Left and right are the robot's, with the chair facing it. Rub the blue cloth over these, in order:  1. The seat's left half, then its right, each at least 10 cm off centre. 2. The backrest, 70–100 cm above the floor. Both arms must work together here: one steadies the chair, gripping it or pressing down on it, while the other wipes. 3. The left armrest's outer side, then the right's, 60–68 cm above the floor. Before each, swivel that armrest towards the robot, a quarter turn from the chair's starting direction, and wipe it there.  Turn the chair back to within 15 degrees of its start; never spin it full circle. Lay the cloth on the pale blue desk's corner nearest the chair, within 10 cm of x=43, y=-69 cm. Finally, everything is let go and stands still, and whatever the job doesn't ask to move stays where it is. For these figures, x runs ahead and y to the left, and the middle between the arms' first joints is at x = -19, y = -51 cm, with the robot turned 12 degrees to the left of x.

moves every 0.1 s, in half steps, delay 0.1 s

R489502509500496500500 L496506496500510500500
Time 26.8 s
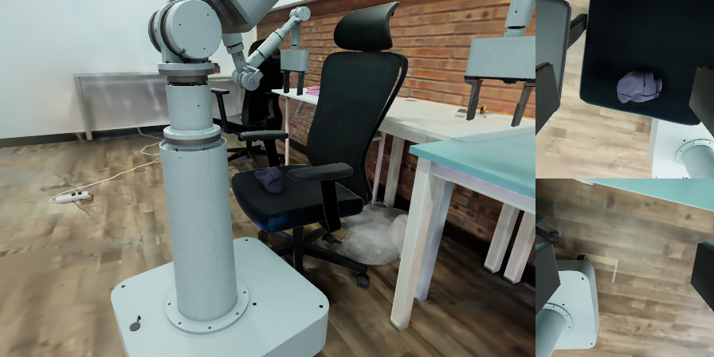C522 R635542441500600499557499418088e630490360 L529550623500600501557501418088e473529588

R480502522502490498500 L489512495500520502500
R454508541504482498489 L480528484500544502494
R431512557506474497489 L472542477500564500494
R411516575508466495484 L461554472500580502492
R402518584508462495487e500534582 L457560468502592502493
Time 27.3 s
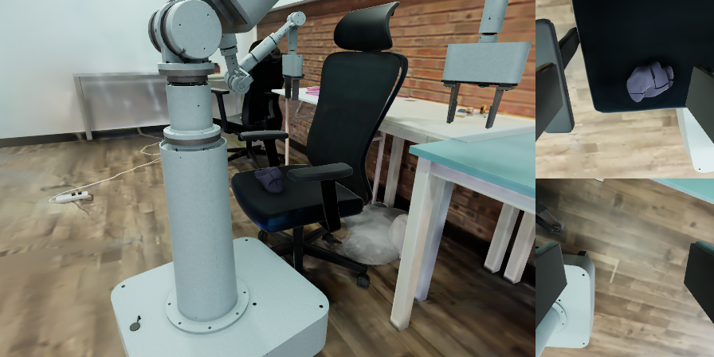C522 R623546449502600500568499427075e630496369 L527557618502600500520499402081e463531590

R396520587508462495484e497530593 L454562466502594502491
R396518585508462495487 L454562464500594502493
R394518587508460495483 L454562466500594502492e408488525
R394520587508462495486 L454562466502594504493e414482526
R394520585508462495483 L454562466500594504492
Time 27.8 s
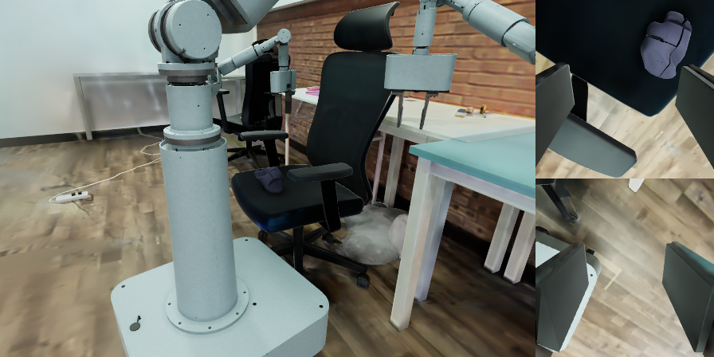C522 R596552471505600507589499453047e626506393 L518573608502600498435500424067e438530598

R394518585506460495487e476512605 L455562468501594506494
R394518585506462495483e474504605 L453566466501600508492
R398518584508462495487 L452568462501606508494
R396520583508460497484 L455574468502604500493
R396520583506462495487 L461580472501600494494
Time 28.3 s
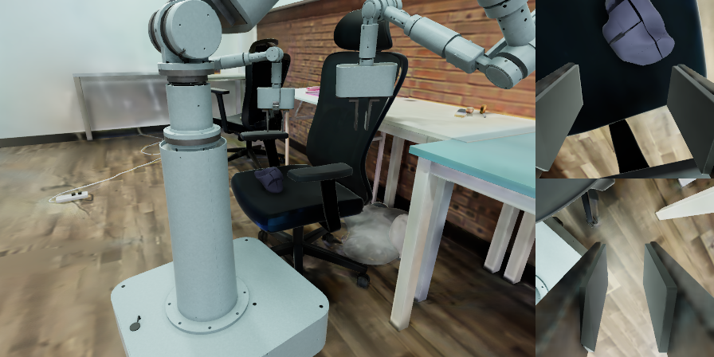C522 R569559492505599514599497486019e617511418 L509590596499600497400500510055e424522608

R403534578506464495491 L464582483502584498494
R411548573508462495495 L473582491502570502500
R431572559506464495494 L486584499502560502500
R443588552506466495495 L492586505502554502500
R460592540504470496500 L497562508502536502500
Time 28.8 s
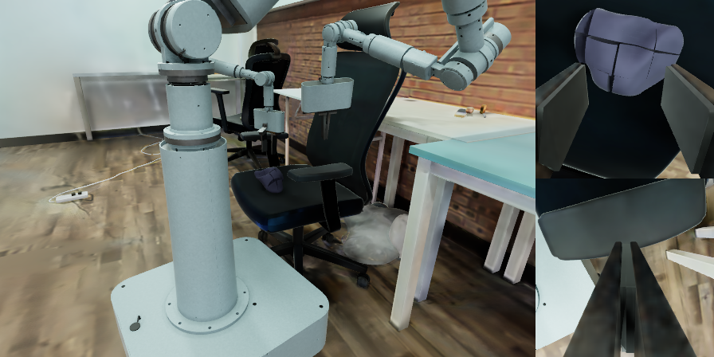C522 R546573511504598521598492519000e604514434 L503612591500600497431502573049e418516614

R465586534504474498500 L497540506502522502500
R478560522502484498500 L497518506502510502500e499512486
R487534513502490498500 L497504506e492514483
R493514511502494500500 L501500506
R498502504 L498502504
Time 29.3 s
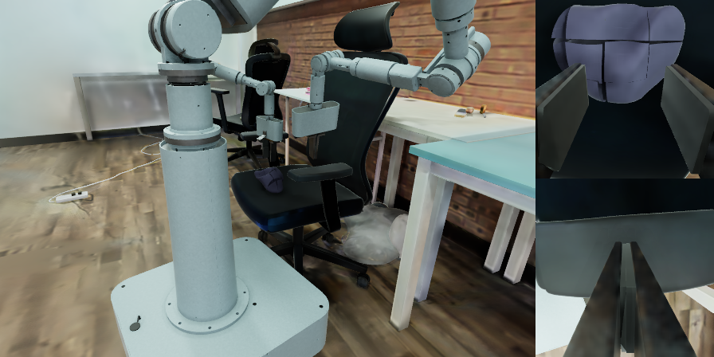C522 R540590517502597523593489535000e599517436 L503619593499600499442501581049e420517613

R502496504 L498500504
R500496504 L498500504
R500496504
R500494504
R502496504
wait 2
R498502500 L498508502
R498504500 L498516502
R498510498 L496530500500502498500
R496516498 L494540501
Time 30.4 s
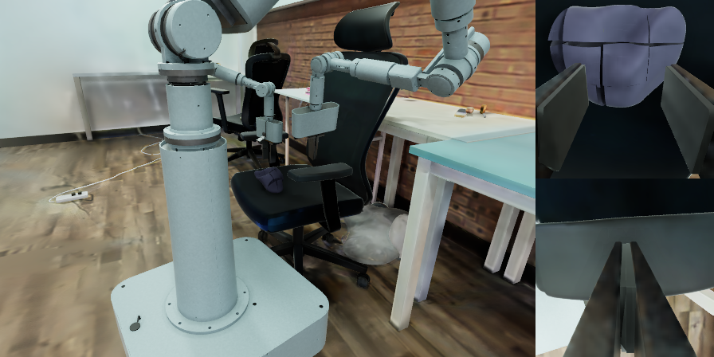C522 R539590517502597524593489536000e599517436 L502621593500600499442501582049e420518612

R494520497 L492544501
R494520497 L498542500e501522474
R494522497 L500538498e503522474
R494522497 L500534496
R494520497 L496524502500500500505
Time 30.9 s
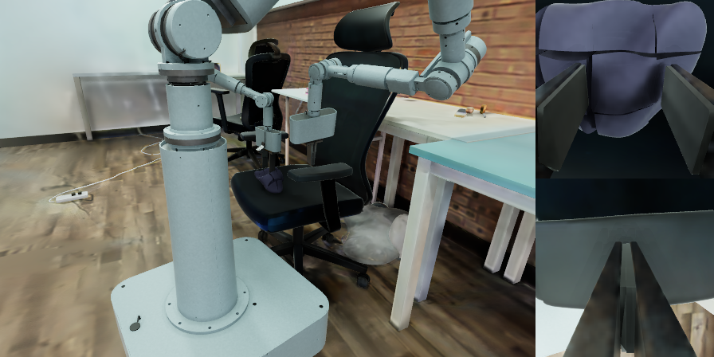C522 R538596516502597524593489536000e597519435 L502632593500600499443501582049e420522607

R494518499 L495516507500500500505
R496512498 L491510509500500502515
R498506498 L489504511500500502513
L495492507
L500482498
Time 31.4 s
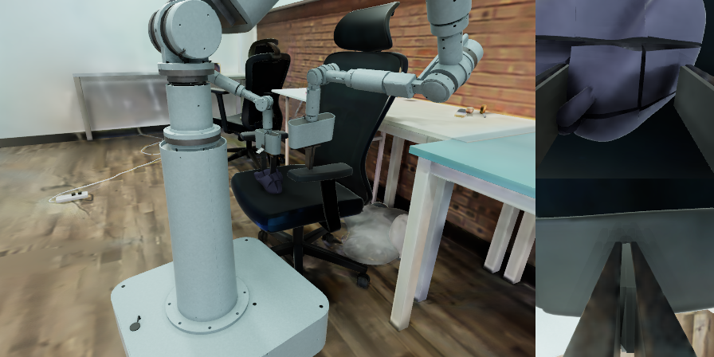C522 R537599516502597524593489536000e596520434 L501634595501600499443501582066e420522607

Re492506497 L505486491500500500480
Re491508495 L509494487500500500480
L507504489500500500492
L504512496
L502516498
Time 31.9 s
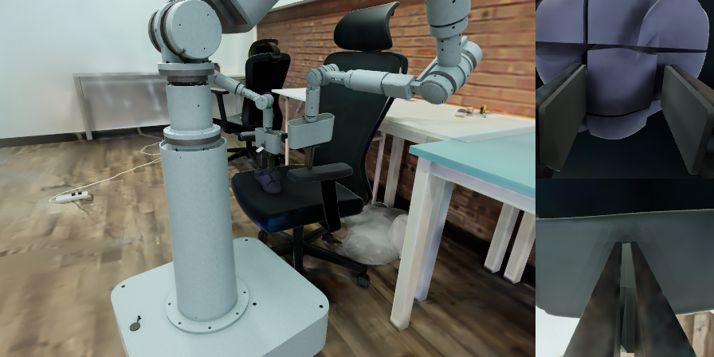C522 R536599516502597524593489536000e595521434 L501633593500600499443501582048e420522607

L500518500
L500512500
L500506500
hold
hold
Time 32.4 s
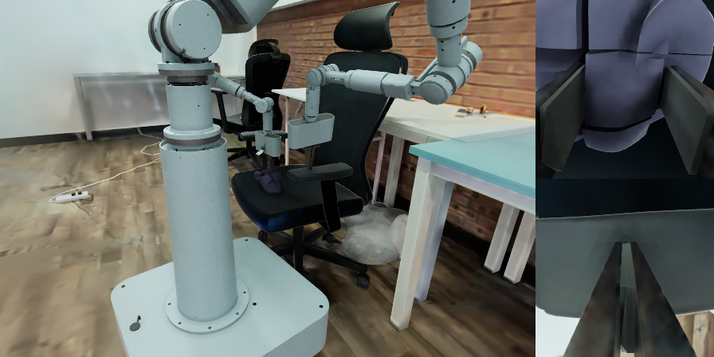C522 R536599516502597524593489536000e595521433 L501636593500600499442500582047e421523606

hold
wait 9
L498488498
L498476500
L500472500
L498472500
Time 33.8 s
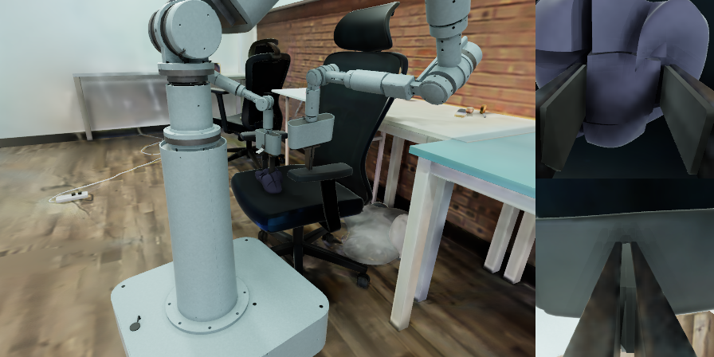C522 R536599516502597524593489536000e595521433 L502633592500600499443501582047e420523606

L498484500
L500494500
hold
hold
hold
